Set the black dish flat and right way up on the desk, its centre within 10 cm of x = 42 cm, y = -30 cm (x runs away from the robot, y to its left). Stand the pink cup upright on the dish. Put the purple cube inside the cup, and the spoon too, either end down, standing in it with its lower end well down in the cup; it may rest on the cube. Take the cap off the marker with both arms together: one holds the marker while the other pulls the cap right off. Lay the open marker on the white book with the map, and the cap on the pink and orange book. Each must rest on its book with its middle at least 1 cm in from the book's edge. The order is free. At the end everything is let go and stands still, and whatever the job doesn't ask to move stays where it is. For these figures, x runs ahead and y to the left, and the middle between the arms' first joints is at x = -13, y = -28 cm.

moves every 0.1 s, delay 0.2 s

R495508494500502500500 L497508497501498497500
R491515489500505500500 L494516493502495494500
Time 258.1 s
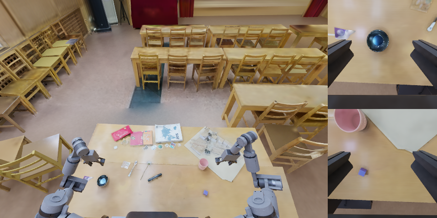C547 R608777367497600504600503498075e642744324 L369778367500600501600500501075e341747325

R485524481499506500494 L490525488502492492491e469510457
R480531476499508500494e501516478 L487531485502491490491e467511445
R477536471499509500492e501518473 L483536482502490488486
R477538469499509500500 L482540480503489487494
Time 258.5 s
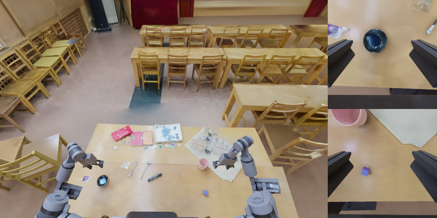C547 R603785361498600503599502490072e640749320 L366786364509600504599491510069e335750313

R476539469499510500494 L482542479503487487489
R476540469499510500495 L481543478502487486493
R476540469498510500493 L481542478503488486489
R475539469498510500500e490517468 L482540480503487487494
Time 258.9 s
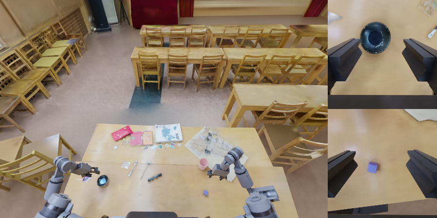C547 R592801348499600502597501476064e637758307 L359802357527595512592471524054e329757285

R478536472499509500495e492513470 L485535482502489488491
R481532475499508500500 L487530484502490490495
R485524481499506500500 L490522489502492492494
R489516487500504500500 L493516492501494494500
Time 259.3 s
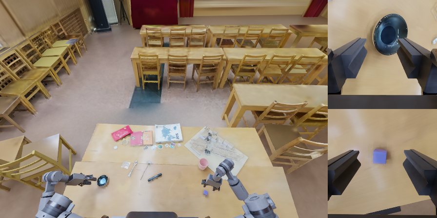C547 R582818336500600501593500462057e632765294 L352818350542588521580453537041e334761262

R495508494 L496508496501497497500
R499502499 L499502498
hold
hold
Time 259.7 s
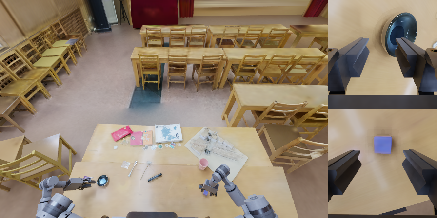C547 R578824330501600500591499459056e630768287 L350823347547585526574447541037e337762257

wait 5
R503506503499502500500 L504506503
R505513506499503500500 L508511505
R503515504500502501494 L510514507
R502515501500502501494 L511515508
R501516500500501500493 L511513507500500500494
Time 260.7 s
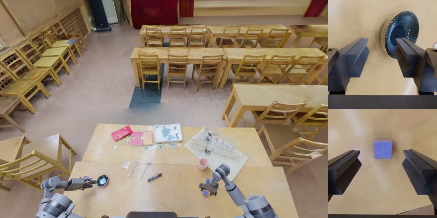C547 R579827332500600499590500456055e630768286 L352826348547584526573446541037e339763256

R500516500 L509511505500500500494
R500508500500500500460 L505506503500500500466
R500502500500500500460 L501502501500500500471
R500500500500500500465 L500500500500500500483
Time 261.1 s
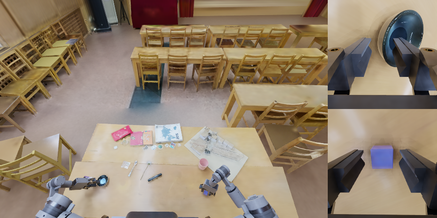C547 R580833333499600500589500454042e631768284 L356832350547584526573446541024e342765258

R500500500500500500472
R500500500500500500472
R500500500500500500472
hold
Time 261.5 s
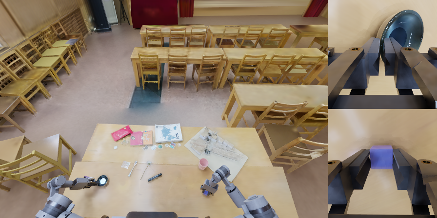C547 R580833333499600500589500454029e631768283 L356832351547584526573446541006e342765259

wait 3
L504488501
L508475503
L524469509
L538468515500499500496
R500493500 L551482519
R500485500 L559494523
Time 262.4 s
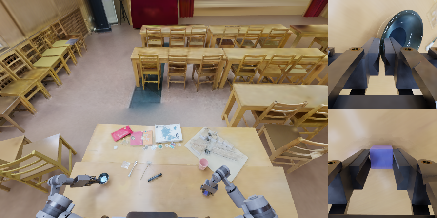C547 R580833333499600500589500454029e631768284 L363822353546585526573447542005e343766261

R501480503500498500490 L562499523500499500496
R501477506500497500490 L561499523
R500474514500496500490 L561499523
R500472521500494500490 L562499524501499500496
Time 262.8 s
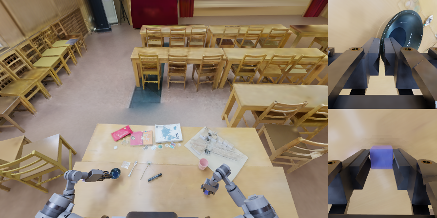C547 R580827333500600500590500456029e631767287 L388819362546585526573447544005e356771269

R500475529500491500490 L562499523
R501478534500489500490 L562499523501499500496
R501479536500490500490 L561499523
R500480536500490500490 L561499523500499500496e519498525
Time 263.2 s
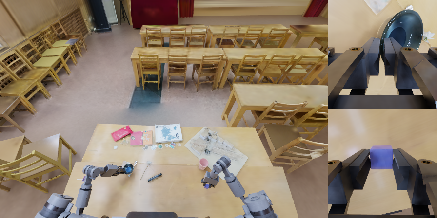C547 R581817343500600499594500466028e629764300 L414819371545585528572447545005e371774278

R500481537501489500490 L562498523e514496528
R501483536501489500490 L560499523501500500496
R501486537500489500490 L560499524
R501488539500489500490 L563498523500499500496e522490532
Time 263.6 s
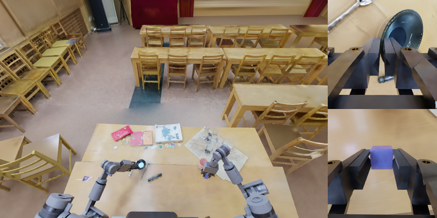C547 R581808359500600500598500482028e628758316 L440820381544585528571448547005e382773289

R500491538500489500490 L561501523e516488534
R500495535500490500490 L559503523501500500496
R501497530501491500490 L555510521
R501498525501492500490 L551517519e517485528
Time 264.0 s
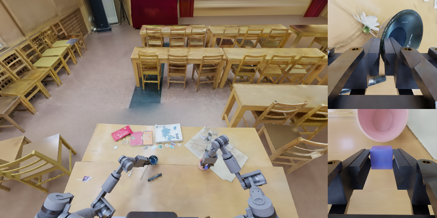C547 R582804375501600499600499500028e627751327 L466821390543585529571448548005e394768302

R500499519500494500490 L537517514e505487525
R500499515500495500490 L524514510
R500499508 L511507505
R500500502 L503500501e497498504
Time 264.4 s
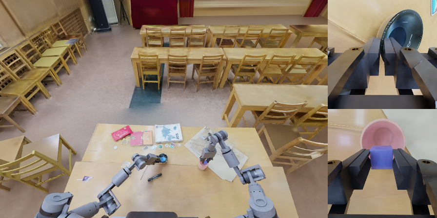C547 R582804385501600500599499512028e625747333 L485828397544585529570447548005e402763311

Le496499503
hold
hold
hold
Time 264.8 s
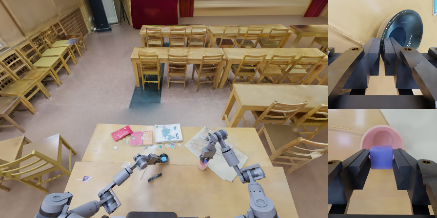C547 R582804386501600500599499513028e625746334 L487829398543585530571448548005e402762313

R500510501
R500521501
R501525501 L500503500
R500526501 L500505500e486498510
R500526501 L501505500e483497512
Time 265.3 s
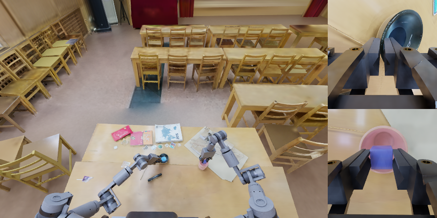C547 R582809387500600500599500514028e625747332 L487829398544585530570447547005e402762313

R500526500 L499506501
R500524500 L500505500
R500523499 L500505499
R500513499500500500514 L500504499500499500521e491499505
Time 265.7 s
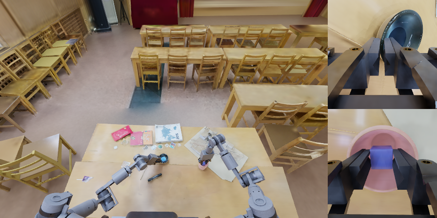C547 R582821387500600500599500514028e625750329 L487831398543585530570447548005e397761317

R500503499500500500506 L500501500500499500521e491498505
R500500500500500500505 L500500500501501500518
hold
hold
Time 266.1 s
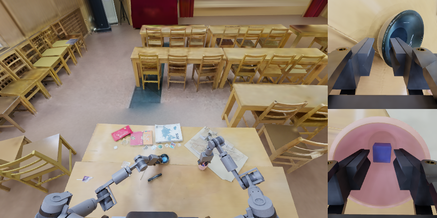C547 R582825386500600499599500513033e625752327 L488832398544585530570447548023e396761317

hold
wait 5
R500492500 L495489497
R500483501 L490478493
R499477501500500500495 L489478486500509503500
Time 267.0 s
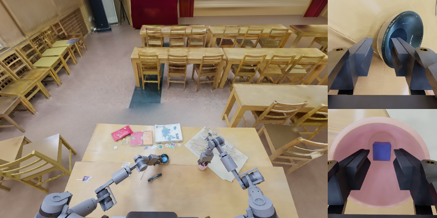C547 R582825386500600499599500514033e625751328 L488830398544584531570446547025e395761318

R500473500500500500495 L491481481501518507500e481489521
R499470500501499501495 L496489482502527511508e487481533
R498468501503498501500 L501496482503535513508
R487471498506496502500 L502498482504536513510
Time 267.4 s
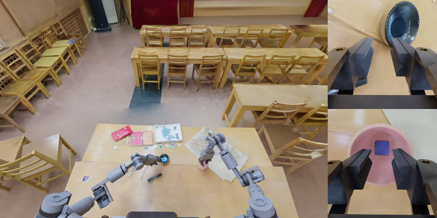C547 R582815386501600500599499514028e625749330 L484823391543587523582452532026e390759322

R477473496508494503500 L504498481503537513506
R466481495513491505509 L503500481503537514508
R458491493517488506509 L504499481504536514506
R457495492516487506513 L504499481503536513509
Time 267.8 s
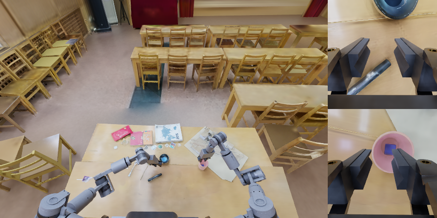C547 R575802386496599511598501521028e626749330 L484823383532595506593470477035e394748335

R458495492516488505508 L504499481503536513507
R464496493514490504510 L504499483504533513508
R469496494512490504507 L504499484503531512506
R477498496510492504507 L503499488502524509506e522481505
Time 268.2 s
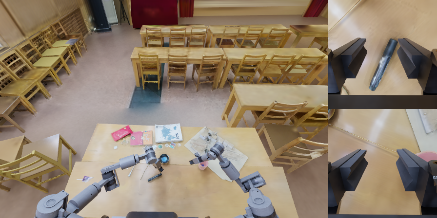C547 R556799383484593533592502539041e627755322 L485823375512599499570490429044e407738341

R484499496508495503500 L502499491502516506500e514485505
R492499498504498501500 L501499496501508503500
R498500499
hold
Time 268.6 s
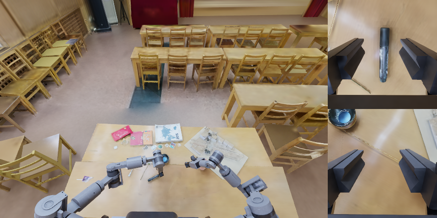C547 R547798382476587543587500549048e628758317 L485823370500600500544500410049e416732342

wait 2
L501510499
L503521499
L504522498500501500494
L503522497500501500494
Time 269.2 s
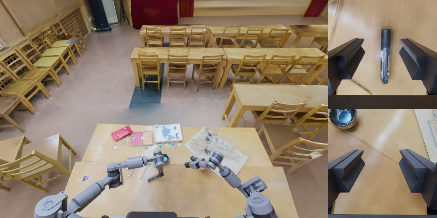C547 R547798381476587544587500549048e628758316 L486825370499600500544500410049e417732341

L502516498500500500495
L502511499e502497501
L502510499e502495503
L500509501
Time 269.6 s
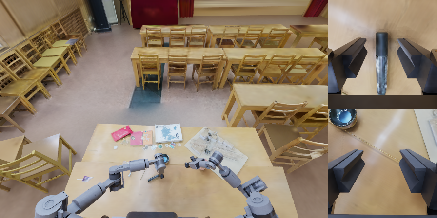C547 R547798381476587544587500549048e628758316 L487834368499600499543500410042e420734338

L500505500500500500460
L500501500500500500460
L500500500500500500471
L500500500500500500482
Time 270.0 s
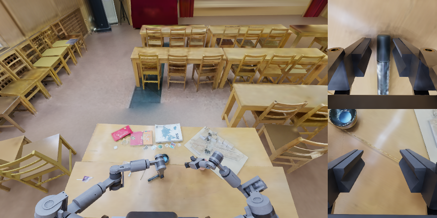C547 R547798381476587544587500549048e628758316 L487837369499600500543501410025e421733338

L500500500500500500482
L500500500500500500482
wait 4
L500489500
L499478500
R489500497 L492470505500495500490
R477501494501499501500 L486465508500490500490
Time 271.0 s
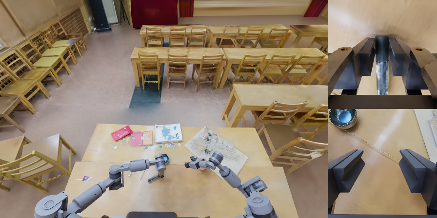C547 R547798381476587544587500549048e626758316 L488832368499600500542500409019e419732340

R463501490502499502500 L481473511501476500490
R454502488503500502500 L478482512501464500490
R446502486504500502500 L474486514500463500490e474499511
R443502484504499502500 L471489515500463500490e473500510
